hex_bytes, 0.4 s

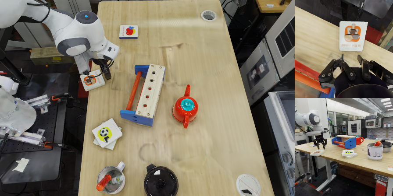R -195 825 547, 1 100 0, -41 0 91, 60. Camera 848, 1 89 45, 100 -1 0

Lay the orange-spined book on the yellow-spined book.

A3C8BC769BF580B80800F
